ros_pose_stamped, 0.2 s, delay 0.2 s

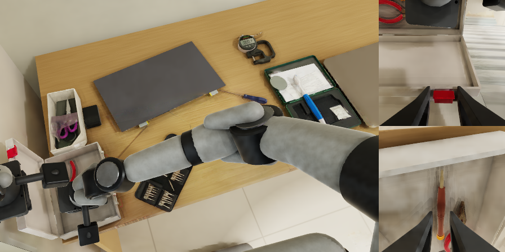R 313 274 27, 18 26 -95, -4 97 26, 19. L 274 353 194, -1 11 -99, -99 -12 -1, 30. Camera 27 74 851, 45 -12 -88, -25 -97 0
right_pose: {position: {x: 0.3133, y: 0.2741, z: 0.0271}, orientation: {x: -0.005, y: 0.987, z: 0.130, w: 0.094}}
right_gripper: {position: 0.0189}
left_pose: {position: {x: 0.2743, y: 0.3529, z: 0.1936}, orientation: {x: -0.747, y: 0.663, z: 0.038, w: 0.037}}
left_gripper: {position: 0.0296}

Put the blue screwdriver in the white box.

right_pose: {position: {x: 0.3099, y: 0.2726, z: 0.0358}, orientation: {x: -0.012, y: 0.986, z: 0.134, w: 0.098}}
right_gripper: {position: 0.0192}
left_gripper: {position: 0.0244}
